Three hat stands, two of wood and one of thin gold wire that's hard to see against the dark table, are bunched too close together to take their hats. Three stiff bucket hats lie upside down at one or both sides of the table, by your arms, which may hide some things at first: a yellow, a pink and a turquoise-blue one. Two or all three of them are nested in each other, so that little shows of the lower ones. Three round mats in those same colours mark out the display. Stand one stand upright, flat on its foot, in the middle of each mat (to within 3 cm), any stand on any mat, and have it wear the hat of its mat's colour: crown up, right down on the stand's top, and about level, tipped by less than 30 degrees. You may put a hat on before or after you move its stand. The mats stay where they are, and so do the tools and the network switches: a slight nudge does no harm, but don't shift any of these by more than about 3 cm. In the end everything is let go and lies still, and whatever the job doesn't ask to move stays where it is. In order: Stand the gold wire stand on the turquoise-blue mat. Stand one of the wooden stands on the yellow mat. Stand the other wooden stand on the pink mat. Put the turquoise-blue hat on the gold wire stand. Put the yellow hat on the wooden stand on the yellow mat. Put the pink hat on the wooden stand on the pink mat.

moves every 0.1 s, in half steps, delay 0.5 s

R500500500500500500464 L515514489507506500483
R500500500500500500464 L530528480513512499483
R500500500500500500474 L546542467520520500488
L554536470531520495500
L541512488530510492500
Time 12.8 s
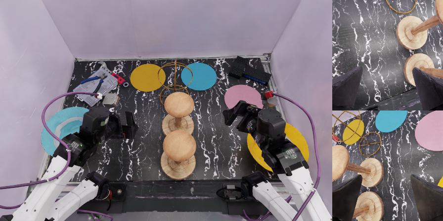C560 R561676351482542589591541499086 L456684344531560574595473483087

L543510492531508491500
L546508494534508488500
L544512495529506487500
R480492520501500496500 L551516485528510488500
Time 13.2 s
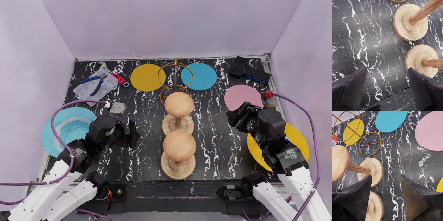C560 R561676351482542589591541499051 L460693338537560571593476472070

R459486539501500491500 L554508487531508485500
R440478555503500485500 L554502487529508484500
R435456566512504487500 L548500488526506484500
R442436569520510490500 L538488495525500483500
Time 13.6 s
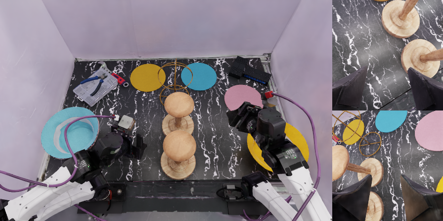C560 R561676351482542589591541499051 L467700332546552572588481457070

R443428568526514492500 L536484499522498484500
R442430566526514492500 L534488495519502487500
R437432566526514492500 L532488496517502490500
R457438553522514496500 L522486501514500491500
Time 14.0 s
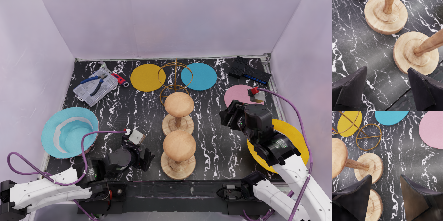C560 R553681355481550585594534501051 L475707326555544571582485445070

R455442551522514496500 L524486498513500492500
R452442549522514494500 L525488496513500492500
R436442557523512492500 L529492491513502492500
R449450547519510494500 L522492496512500494500
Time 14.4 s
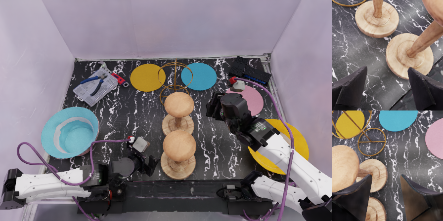C560 R542678364485549586597524503051 L480709324560536572579487441070

R453454547520510493500 L521490495510500493500
R453452547521512491500 L524486495511500491500
R434448556523510489500 L527488490511502491500
R448454544519510491500 L522490494510502493500
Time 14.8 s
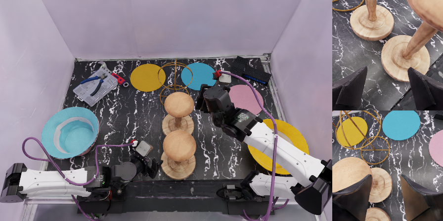C560 R533676371490546588598519501051 L483709322562533571577488438070

R453462547519510491500 L522490494510502493500
R457462548519510491500 L525488493510502493500
R450462555520510493500 L528486488511502491500
R452466549518508493500 L527488490510502493500
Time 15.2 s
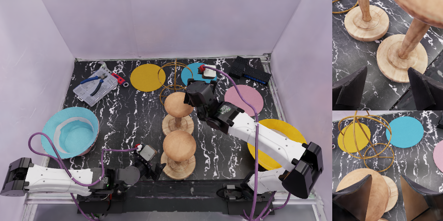C560 R523675377494542590599513500051 L487711320564530570576491435070

R465472541515508493500 L523488492510500493500
R477468538515508496500 L521484495509500491500
R482466534514508498500 L518486496509500491500
R488470531513506499500 L515486496508500493500
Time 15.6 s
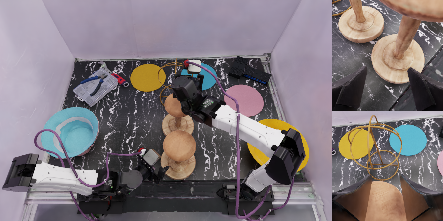C560 R514674385498539592600507499051 L490713318566529569573494432070

R492472529512506501500 L511488498506500492500
R494472525512506501500 L510488497505498494500
R494470525512506501500 L510490497505498494500
R492468524512506501500 L510490497506498495500
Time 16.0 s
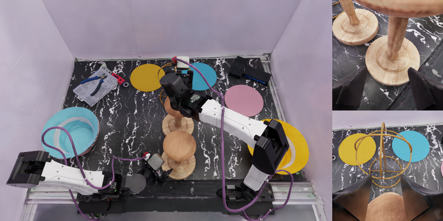C560 R508676391501536593600502498051 L493713316568527568572497430070

R495470524510506500500 L510490497506500495500
R500470520509506501500 L507488500505498494500
R504468515509508501500 L503488502504498495500
R508468513509508501500 L503490502
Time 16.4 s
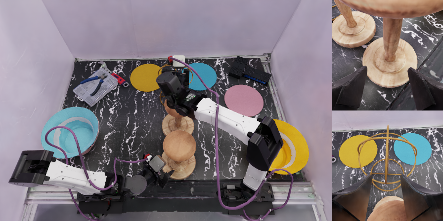C560 R505677393501535594600501498051 L495713315569525568571497429070

R508468513510508503500 L500490503
R509470511509506501500 L500490503
R509470511508506503500 L500492503
R509474509506506502500 L502494501
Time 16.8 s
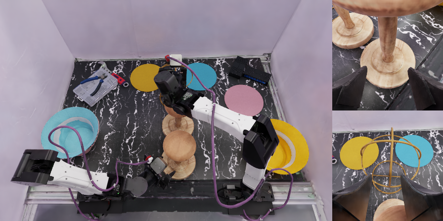C560 R503677395501534594600500499051 L496713314570523568570498429070

R505480506506506502500 L500496500
R503492502
hold
R498506499
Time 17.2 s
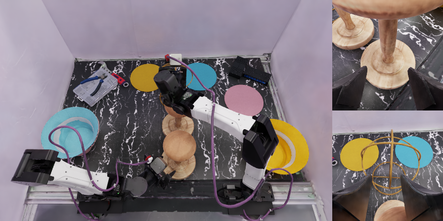C560 R503676396502533594600500498051 L496713314570522568570498429070

R498506499
R497506498
R497504498
R498504499
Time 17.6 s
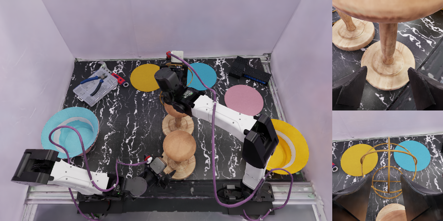C560 R504672397504530595600501495051 L496712315569521569571497429070

R498504499
R498504499
R498504499
R498504499
R500512517
R502520534
R501522543499498502500
R503518544
R497506538504496505500
R492494531505496506500
R490490527505496506500
R492492524504496505500
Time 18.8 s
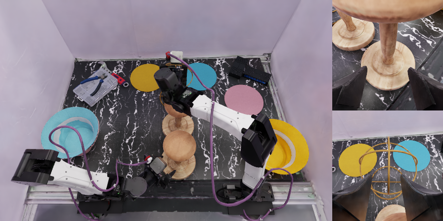C560 R504675399506530595600500494051 L496712315569521569571497429070

R495492524504496505500
R495490524504496505500
R495490524502496507500
R493488520502496507500
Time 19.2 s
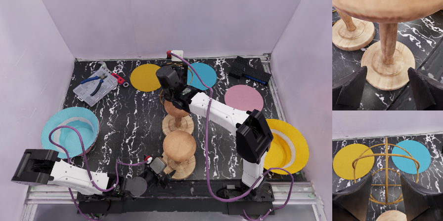C560 R506679404507531595600499494051 L496712315569521569571497429070

R493488512504496505500
R494484508504496505500
R494484508504496505500
R494486505504498505500
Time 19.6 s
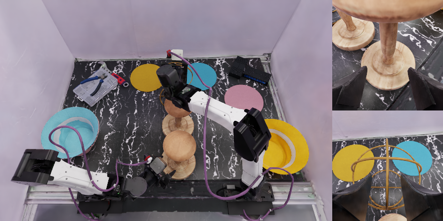C560 R506681407506531595600499494051 L496712315569521569571497429070

R495486506504498505500
R496488505
R496490505
R498492503
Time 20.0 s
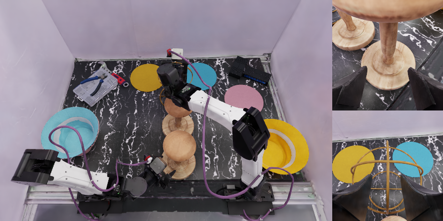C560 R505681408506531595600499494051 L496712315569521569571498429070

R499494502
hold
hold
hold
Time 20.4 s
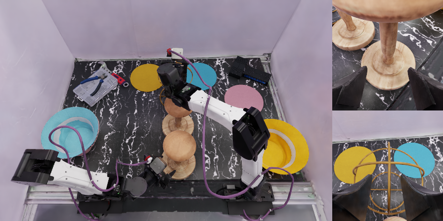C560 R505680409505530595600501495051 L496712315569521569571498429070

hold
R501502498498500499460
R501500498498500499460
R503500500498500499460
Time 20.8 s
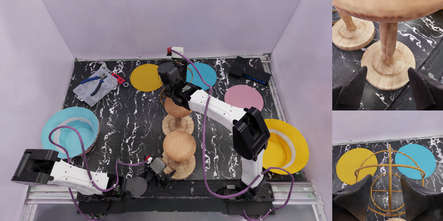C560 R505679409504529596600502495051 L496712315569521569571498429070

R501500498498500499488
R500502497498500499495
hold
R500480497
R500458497
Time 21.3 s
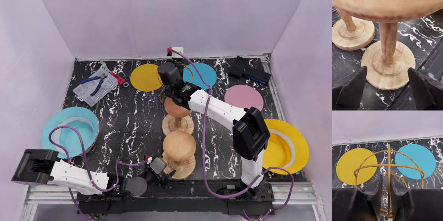C560 R505679409504529596600502495009 L496712315569521569571498429070

R500432497
R501408498
R501418498505500506497
R501440498507500508497
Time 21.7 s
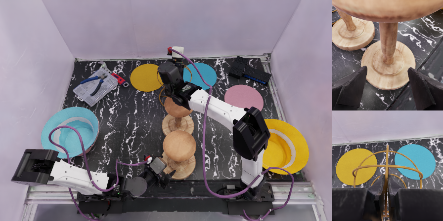C560 R505679409504529596600502495004 L496712315569521569571498429070

R501472498506502505497
R504482498505502504497
R503476500506502505497
R502474501508502506497
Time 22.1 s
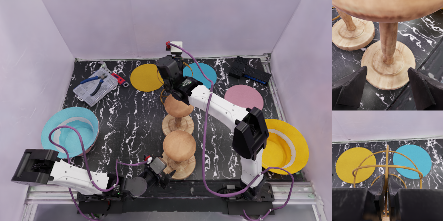C560 R505673409504532595600499496004 L496712315569521569571498429070

R502474501508502506497
R502474501508502506497
R502476501508502506497
R502476501508502506497
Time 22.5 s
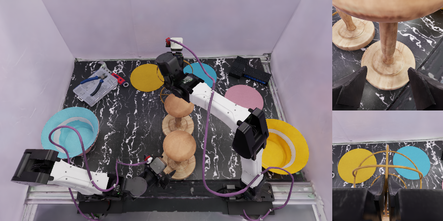C560 R505670409504533594600498496004 L496712315569521569571498429070

R503480500506502505497
R506484499
R507488498
R508492496
R506494495
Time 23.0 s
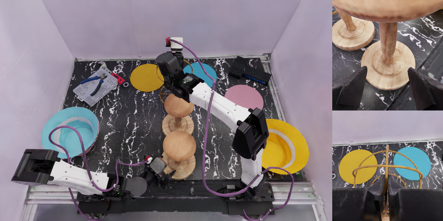C560 R504669409504532595600500496004 L496712315569521569571498429070

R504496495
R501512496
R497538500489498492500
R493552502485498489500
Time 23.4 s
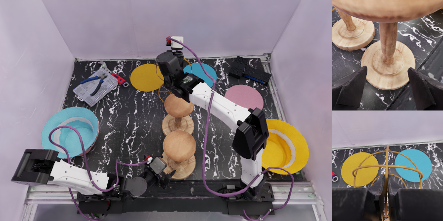C560 R504668410504530595600501496004 L496712315569521569571498429070

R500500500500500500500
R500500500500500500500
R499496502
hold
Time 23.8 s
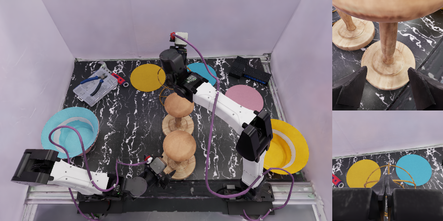C560 R506660409504524597600507494000 L496712315569521569571498429070

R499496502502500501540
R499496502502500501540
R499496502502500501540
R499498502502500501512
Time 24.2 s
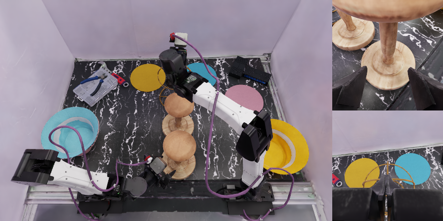C560 R506661409504526597600505494000 L496712315569521569571498429070

R499496502502500501509
hold
hold
hold
hold
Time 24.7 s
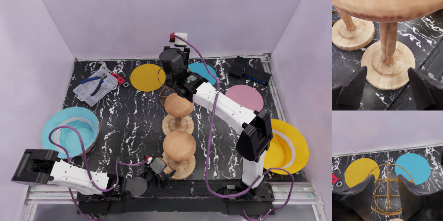C560 R506661409504525597600505494044 L496712315569521569571498429070

hold
hold
R497512480498500499500
R492524460497498498500
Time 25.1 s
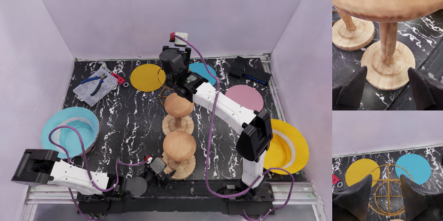C560 R506661409504525597600506494050 L496712315569521569571498429070

R492540440494498495500
R487542423492498497500
R488534439
R494534461499500504500
R504532498
R505528524501502506500
R504512525502502507500
R502518531501500506500
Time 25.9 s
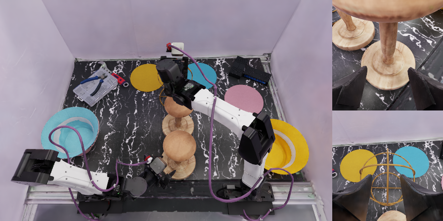C560 R504669402504529596600500496050 L496712315569521569571498429070

R500530534
R494538535
R493536527
R491528523
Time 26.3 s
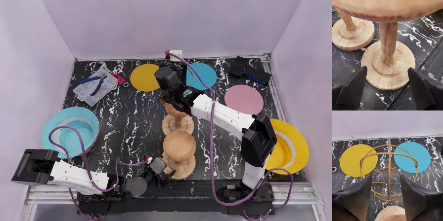C560 R504673399504529596600500496050 L496712315569521569571498429070

R490520520
R491518523
R492520524
R493518527
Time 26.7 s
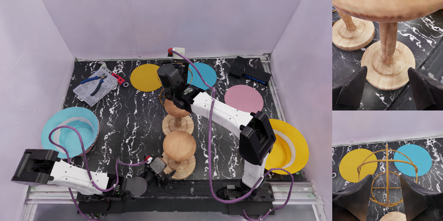C560 R505674404505528596600502494050 L496712315569521569571498429070

R492514524
R490506520
R489502515
R489498512
